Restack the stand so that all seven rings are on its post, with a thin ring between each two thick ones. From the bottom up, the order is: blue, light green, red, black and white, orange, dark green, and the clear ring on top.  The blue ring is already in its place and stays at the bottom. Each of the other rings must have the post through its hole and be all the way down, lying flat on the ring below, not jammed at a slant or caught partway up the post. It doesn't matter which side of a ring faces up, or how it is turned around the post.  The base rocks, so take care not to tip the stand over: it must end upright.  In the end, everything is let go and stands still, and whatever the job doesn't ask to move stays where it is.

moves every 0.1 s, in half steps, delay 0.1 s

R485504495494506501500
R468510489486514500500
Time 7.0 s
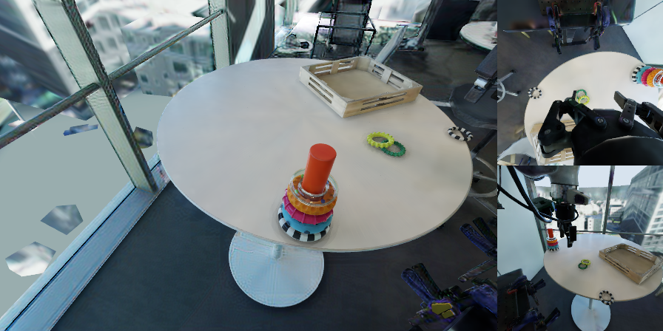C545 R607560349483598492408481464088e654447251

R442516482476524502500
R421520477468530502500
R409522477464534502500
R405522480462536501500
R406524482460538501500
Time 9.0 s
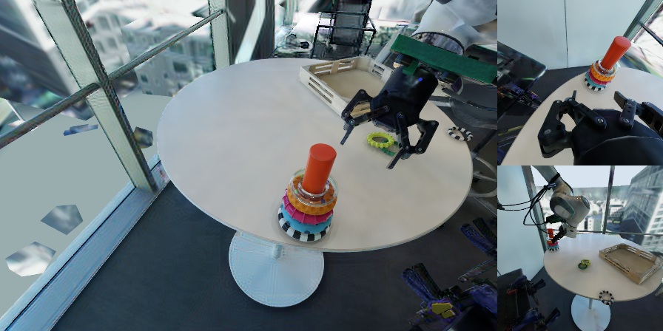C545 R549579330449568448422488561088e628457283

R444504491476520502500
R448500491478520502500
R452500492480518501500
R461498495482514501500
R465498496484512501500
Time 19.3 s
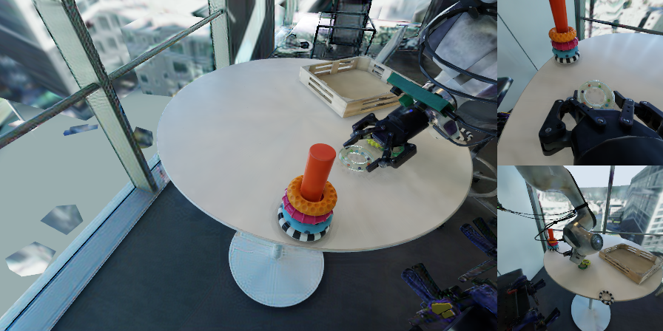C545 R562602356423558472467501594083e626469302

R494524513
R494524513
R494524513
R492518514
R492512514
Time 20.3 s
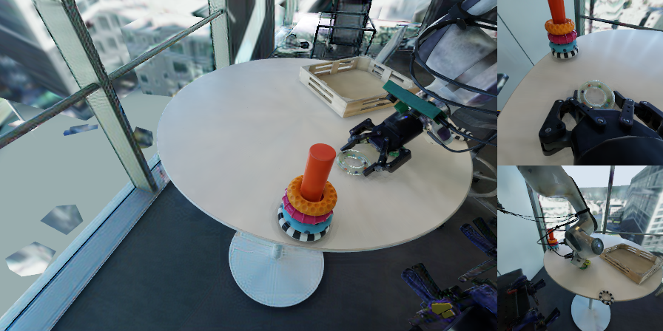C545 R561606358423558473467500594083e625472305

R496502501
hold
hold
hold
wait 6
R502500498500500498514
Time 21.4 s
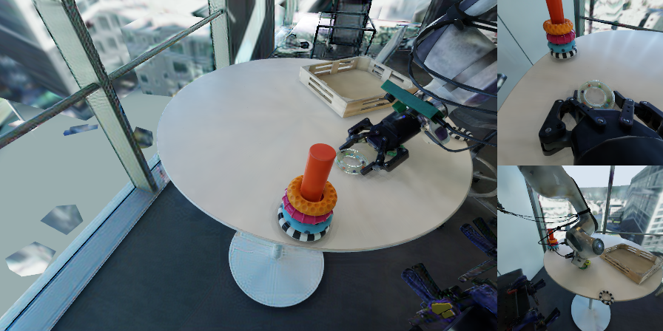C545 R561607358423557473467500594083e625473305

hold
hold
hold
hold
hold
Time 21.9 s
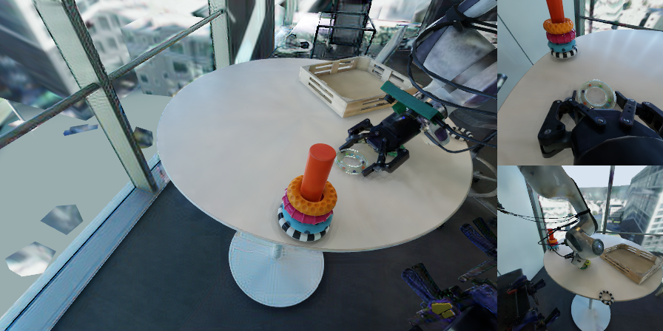C545 R561607358423557472467500594088e625473305

R500496500
R500496500
R500496500
R500496500
R500496500
R522484508
R545474515
R555460513500498500500
R556450505498496502500
R517438471496488503500
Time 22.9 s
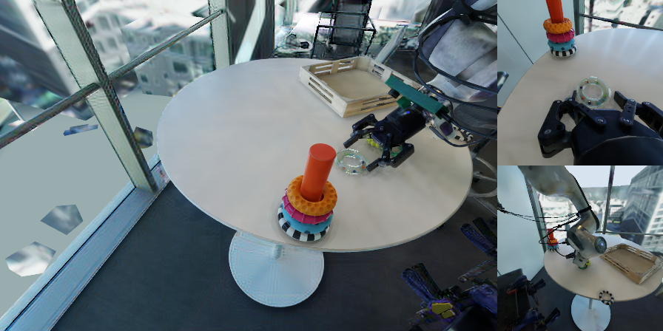C545 R566604361424559473467500594088e626471304

R482432440496482503500
R452438421496480503500
R438444411496480503500
R438452409496480503500
R442462413498478500500
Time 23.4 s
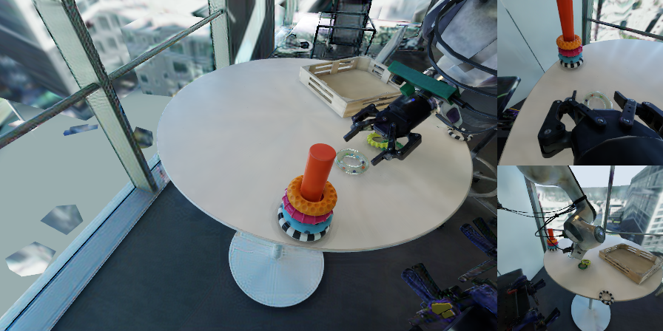C545 R558594352426558465457500590088e627466298

R447470416498478500500
R448474420498476500500
R446478422498476500500
R449482428500478500500
R456484435500480500500
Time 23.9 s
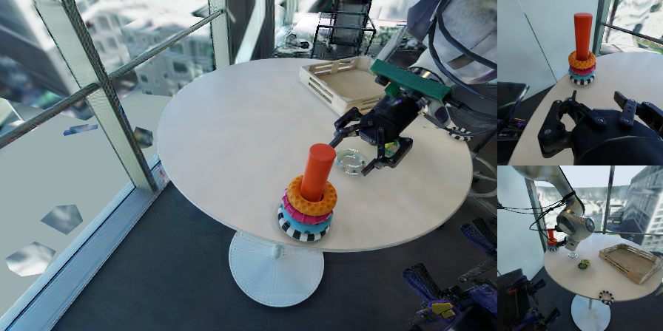C545 R545589338431557455445500583088e624463293

R464486447500482498500
R480490465500486498500
R485494474500490498500
R486494480500492500500
R487496482500492500500
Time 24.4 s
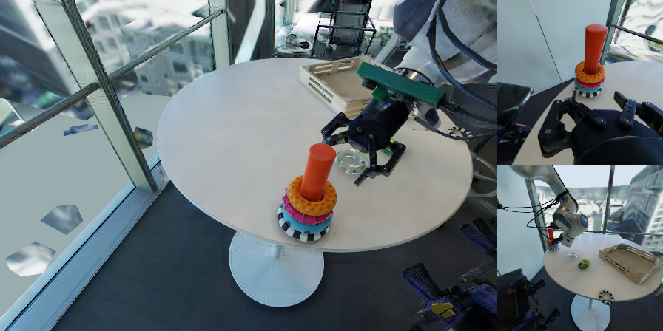C545 R539587330436558450438500579088e623463290

R487496482500492500500
R487496484500492500500
R487496486500494500500
R487496486498494500500
R488496488498494500500
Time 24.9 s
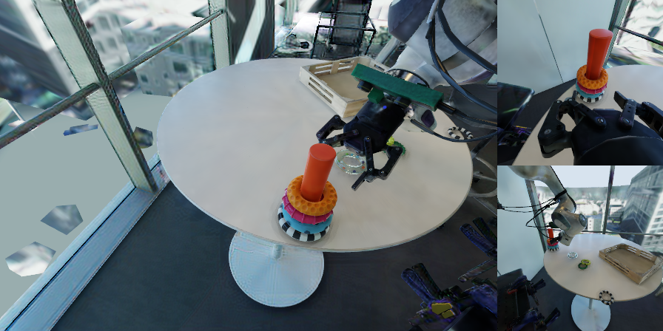C545 R537586327437557448436500577088e622462290

R490498492
R495498495
hold
hold
hold
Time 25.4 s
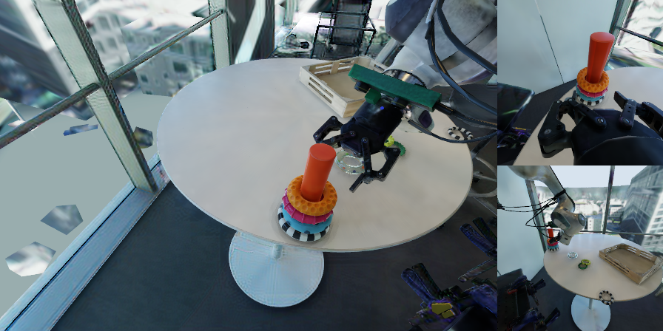C545 R536586326438557447435500576088e621462289

R485498486
R471498475
R464498468
R460498466
R463500472
R466500479
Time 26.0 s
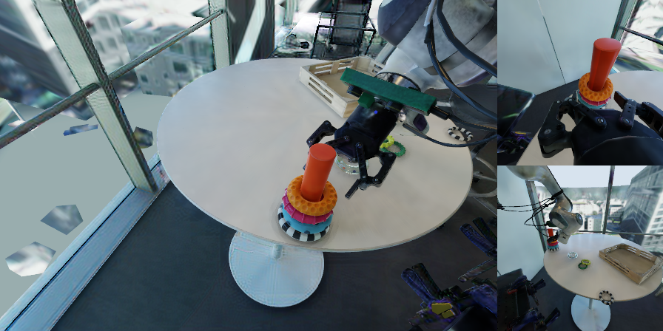C545 R531586320440557444433501574088e620462288

R472498489
R476498492500506502500
R476498492500506502500
R476498492500506502500
R476498490500506502500
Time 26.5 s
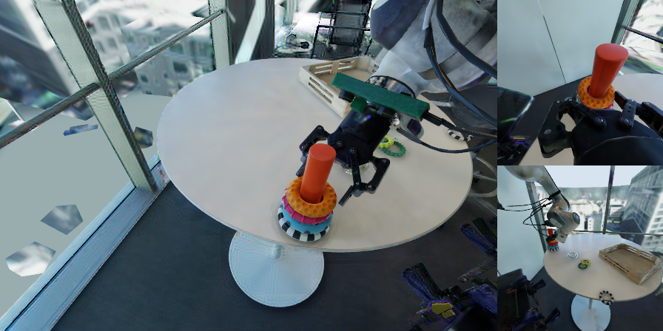C545 R528586317441558444432501574088e619462287

R481500493501506504500
R485502496501506504500
R490506500499506504500
R492508501499506504500
R492508501499506504500
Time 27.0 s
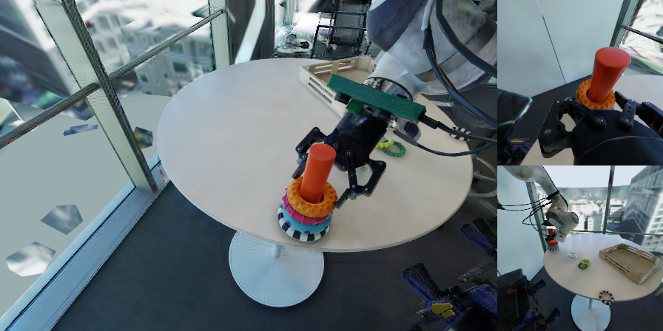C545 R526586316440558445433501574088e618463287

R494508501
R494508501
R494508501
R496510501
R498508500
R500506498
hold
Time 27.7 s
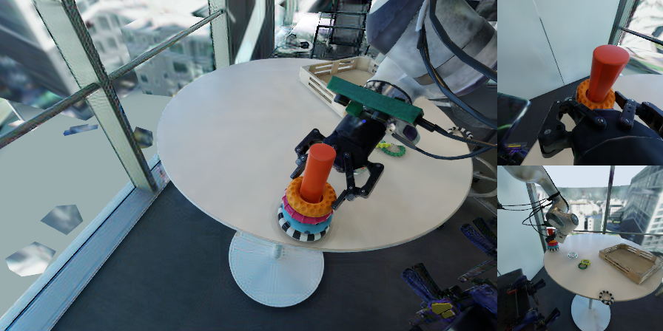C545 R525587317438557446435501576088e618463287

hold
hold
hold
hold
R502498502500500500460
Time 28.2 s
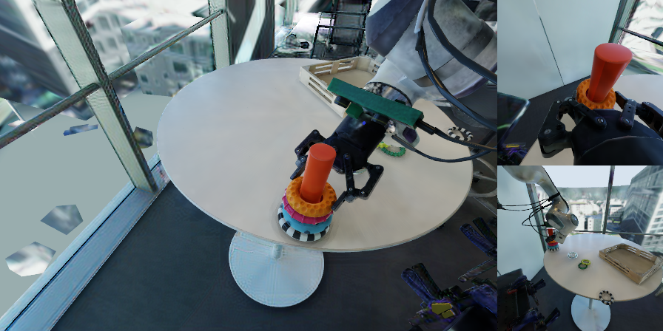C545 R525587316438557446434500575088e618463287

R505498503500500500460
R505498503500500500460
R505498503500500500460
R505466503500500500460
R503434504500500500460
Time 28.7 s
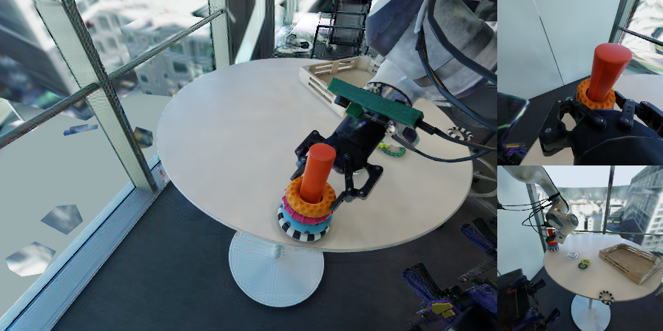C545 R525587316438557446434500575084e619462286

R503390504
R506354499
R511334492
R518328489497496494490
R524350500497498492490
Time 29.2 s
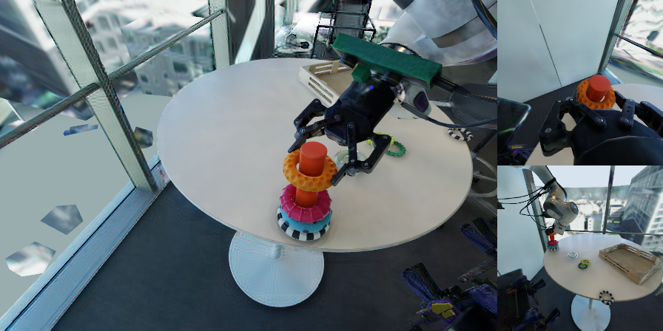C545 R522565318436556448435497576084e625457280

R529374513497500492490
R532416543495506493490
R532448570495508493490
R530472580493508493490
R527504585493508493490
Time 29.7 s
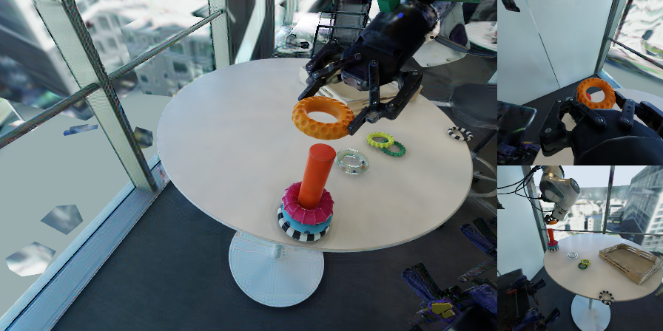C545 R525548326433557452440496580084e631453274

R521528584493510493490
R515542575493508493490
R509562563493504493490
R503576554495502495490
R501588551
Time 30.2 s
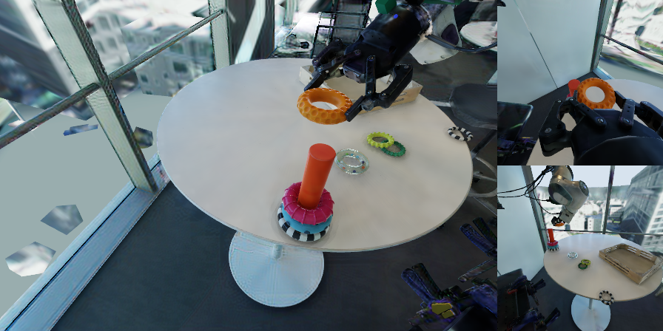C545 R528555337431557455445499583084e629455280

R498596545498500498490
R495598543
R495598539498502500490
R494570534
R493568532
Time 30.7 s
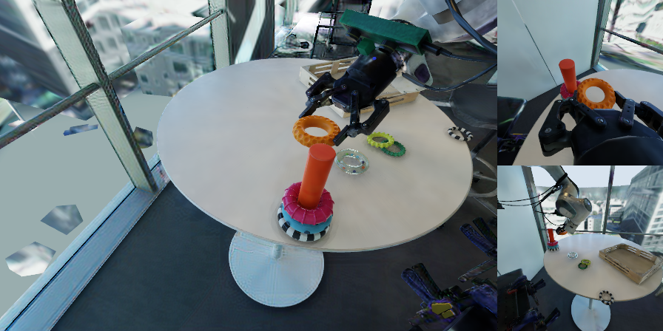C545 R529573341432558455446501584084e623461289

R493572530498502502490
R495582531
R497566527
R495572527
R493572528500502502490
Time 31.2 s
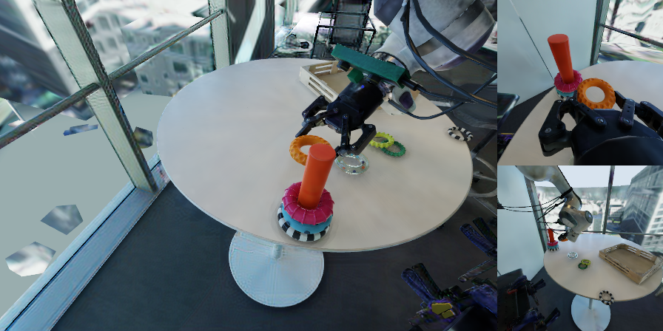C545 R530586344432558456446501584084e619467295

R493574528
R492560524
R492554522
R491546520
R491540520
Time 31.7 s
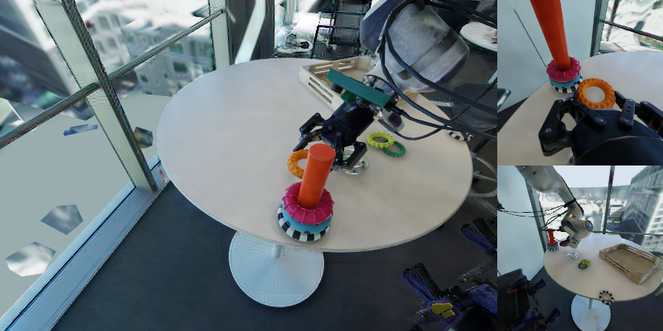C545 R530597345432559457447501585084e616473300

R491532518
R491526516
R491522516
R492522514
R492522514
